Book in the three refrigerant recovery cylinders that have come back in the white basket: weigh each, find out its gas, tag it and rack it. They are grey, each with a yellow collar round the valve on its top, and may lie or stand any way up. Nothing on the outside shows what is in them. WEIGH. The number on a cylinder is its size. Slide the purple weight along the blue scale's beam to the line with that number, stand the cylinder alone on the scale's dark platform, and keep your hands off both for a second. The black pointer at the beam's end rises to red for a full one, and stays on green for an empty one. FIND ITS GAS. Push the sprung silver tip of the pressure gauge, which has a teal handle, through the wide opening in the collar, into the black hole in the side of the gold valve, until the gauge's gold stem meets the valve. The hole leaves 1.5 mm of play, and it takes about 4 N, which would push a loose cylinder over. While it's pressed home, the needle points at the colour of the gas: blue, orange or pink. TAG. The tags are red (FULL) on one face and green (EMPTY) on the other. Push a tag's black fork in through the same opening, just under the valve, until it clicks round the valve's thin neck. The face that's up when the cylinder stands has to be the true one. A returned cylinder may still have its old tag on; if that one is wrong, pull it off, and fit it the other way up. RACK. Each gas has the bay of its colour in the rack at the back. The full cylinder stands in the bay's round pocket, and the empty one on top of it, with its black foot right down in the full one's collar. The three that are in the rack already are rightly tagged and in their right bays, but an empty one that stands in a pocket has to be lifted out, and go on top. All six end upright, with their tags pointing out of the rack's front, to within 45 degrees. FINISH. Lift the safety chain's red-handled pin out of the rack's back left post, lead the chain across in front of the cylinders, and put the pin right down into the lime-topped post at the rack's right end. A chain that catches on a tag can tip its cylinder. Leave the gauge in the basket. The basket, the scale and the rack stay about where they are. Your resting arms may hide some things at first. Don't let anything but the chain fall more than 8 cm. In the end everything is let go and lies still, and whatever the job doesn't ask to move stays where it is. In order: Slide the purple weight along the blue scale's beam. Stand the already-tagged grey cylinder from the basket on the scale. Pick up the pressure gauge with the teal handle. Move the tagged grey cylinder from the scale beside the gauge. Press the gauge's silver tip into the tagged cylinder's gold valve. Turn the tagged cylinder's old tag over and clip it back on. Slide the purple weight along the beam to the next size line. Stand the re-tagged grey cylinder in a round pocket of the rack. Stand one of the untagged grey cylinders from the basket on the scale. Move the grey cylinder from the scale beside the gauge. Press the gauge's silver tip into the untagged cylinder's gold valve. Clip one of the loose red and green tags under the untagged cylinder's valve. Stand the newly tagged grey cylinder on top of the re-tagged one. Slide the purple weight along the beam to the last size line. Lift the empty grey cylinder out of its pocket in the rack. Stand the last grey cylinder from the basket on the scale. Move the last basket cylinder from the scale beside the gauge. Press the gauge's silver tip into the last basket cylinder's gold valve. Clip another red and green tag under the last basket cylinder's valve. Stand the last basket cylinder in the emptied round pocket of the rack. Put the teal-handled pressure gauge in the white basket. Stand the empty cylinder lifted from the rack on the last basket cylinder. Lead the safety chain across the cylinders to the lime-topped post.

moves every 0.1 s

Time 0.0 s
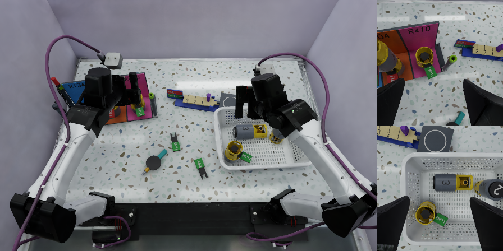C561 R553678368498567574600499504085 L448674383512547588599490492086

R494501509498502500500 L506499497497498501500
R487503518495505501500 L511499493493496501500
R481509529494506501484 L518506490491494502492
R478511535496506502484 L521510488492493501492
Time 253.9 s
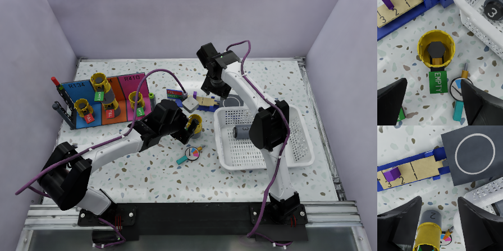C561 R529711405518589541589503455048 L498713369555561557572500431079

R522488534519493493494 L504503496492499507500
R520488533518494493491 L505502496495500505500
R517484532519495494492 L506500497497500503500
R516483529518496494494 L506500498
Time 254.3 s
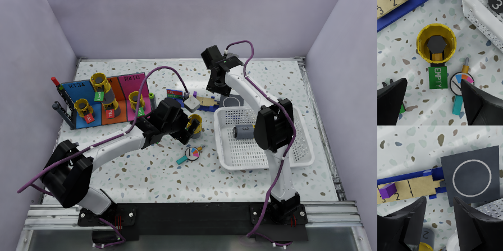C561 R533715411519585550593501463038 L497714368551566555573501432079

R516482524516497495500 L507498499
R514480523516498496500 L508497500
R514480520516498496500 L508497501
R514481518516498495500 L505498501
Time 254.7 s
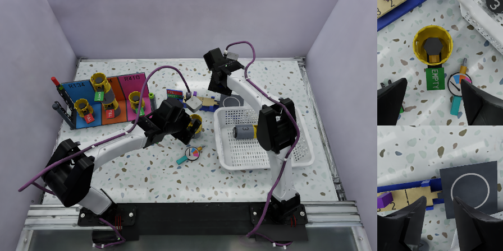C561 R535716414519581556594501467038 L499713367551567554573501431079

R513480517516498495500 L502499501
R512480517516498495500
R511480516517498495500
R510479515515499496500
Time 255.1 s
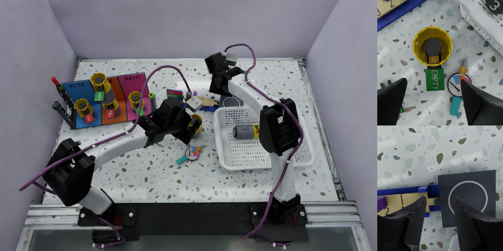C561 R536719416519576562596499472038 L499713367551567554573500432079

R509477513513500498500
R507474513512502499500
R507475510510502499500
R508477508509503499500
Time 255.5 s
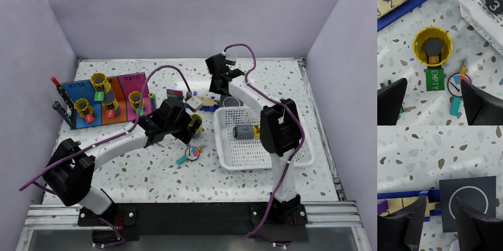C561 R536718418519573565596499473038 L499713367551567554573500432079

R508478507508503499500
R508479506507503499500
R506485504505502500500
R505494502
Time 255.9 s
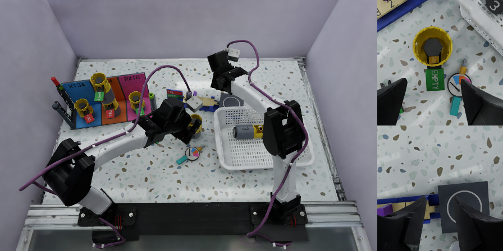C561 R538711419520568570596501471038 L499713367551567554573500432079

R502503500
R500507499
R499507499
R498506499
R498506499
R498506499
R498506499
R499506499
R499506499
R499505499
R499505499 L506504508500498500500
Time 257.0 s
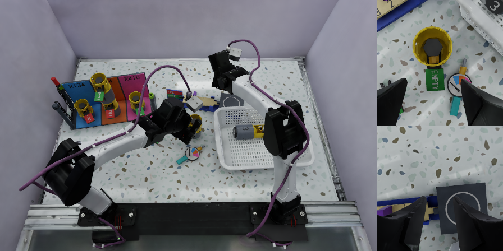C561 R539711419521568570596501471038 L499713368551567554573500432079

R499505499 L513509515500496500500
R499504499 L518515521500495500500
R499502499 L520518523500495499500
L518515522501496498500
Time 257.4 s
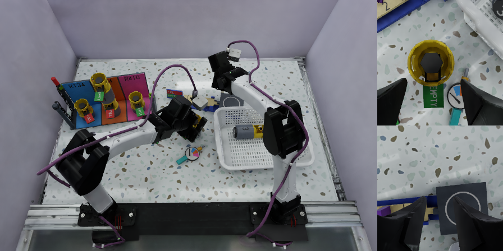C561 R539712419521569570596501471038 L504719372547570554575501434079

L518509521502497497500
L515503518503498497500
L512500514503499497500
L507498509503499497491
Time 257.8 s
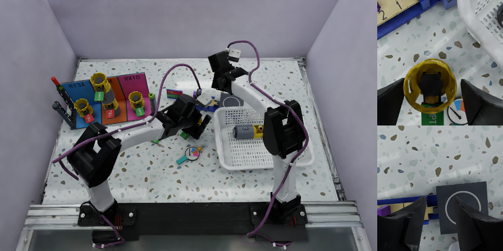C561 R539713419520569569596501471038 L508722376547569555576500434078

L504497506503499498491
L503497505502499498493
L502498504
L502498503
L502498503
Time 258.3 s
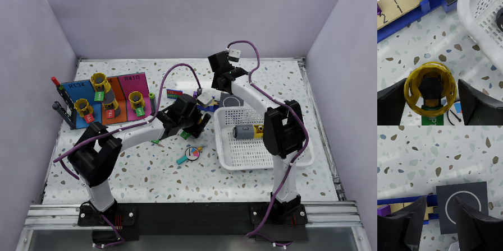C561 R539713419520569569596501471038 L508722377548568556576500435071

L501499503501499499495
L501500502501499499495
hold
hold
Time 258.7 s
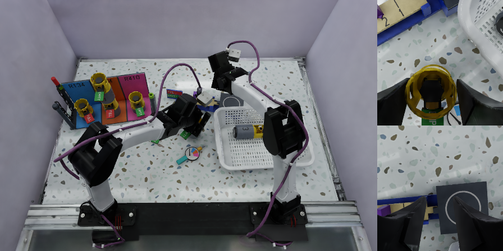C561 R539713419520569569596501471038 L509721378548567557576500435067

hold
L499502499
L499502498499500501475
L499502498499500501475
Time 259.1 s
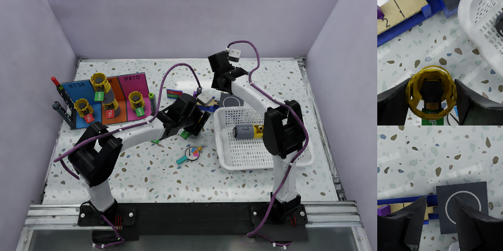C561 R539713419520569569596501471038 L509721378548566557576500436058

L499502498499500500482
L499502498499501501487
L499502498499501501487
L499502498499501501487
L495487498499499500490
L492473497499497500490
L492473497499497501490
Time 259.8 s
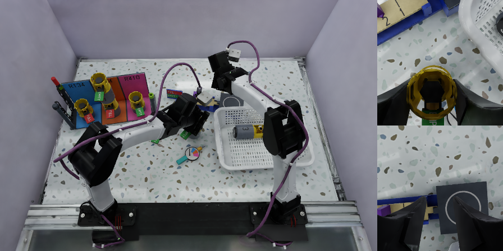C561 R539713419520569569596501471038 L508721378547568556577500436056

L487460498500495500490
L483447501503493498490
L481434504504492497490
L479424508507491495490
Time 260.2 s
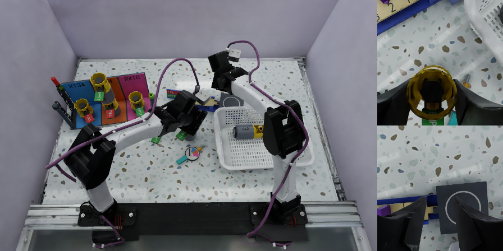C561 R539713419520569569596501471038 L504716375542573554579501439056

L477421510508491494490
L472425508507491495490
L474442507505492496490
L471445507504492497490
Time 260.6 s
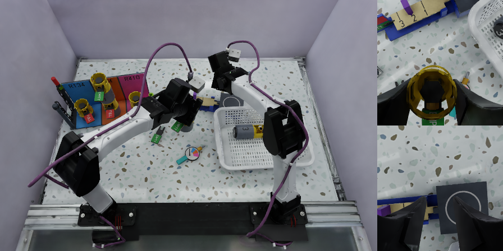C561 R539713419520569569596501471038 L499701377540570559582501443056

L470446506504492497490
L466441505505492497490
L471444505506493495490
R492495500501499500500 L469441504507494495490
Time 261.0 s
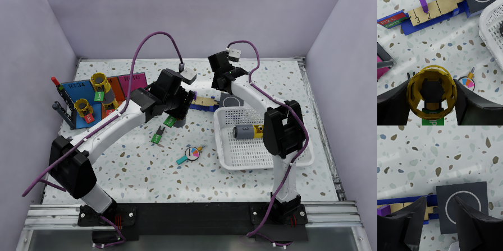C561 R539713419520569569596501471038 L492693378536572560586501448056

R484492500501498500500 L466442504507494495490
R476488499501497500500 L462441505506493496490
R478489500501497500500 L469448504506495496490
R470496498499497499500 L468449502506496496490
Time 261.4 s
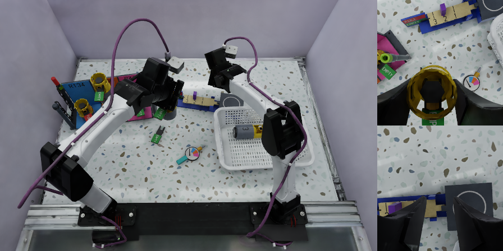C561 R533708420517567572597503474038 L483683380531571563590501456056

R467506497498498498500 L467450500506497497490
R461509498497498498500 L462448500506496497490
R469510496498499498500 L467452500507497497490
R470510496 L466452499507498497490
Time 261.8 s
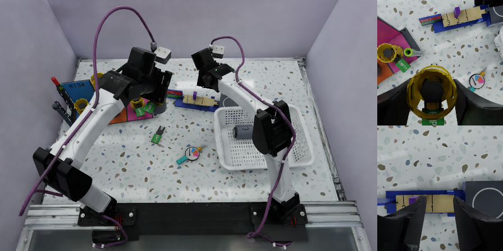C561 R522709419513569571598502479038 L474676382527571565592501461056

R471510497499501498500 L465454498507498497490
R465510500500501498500 L460452500506498497490
R470511498 L466457500507498498490
R478518495 L466459499507499498490
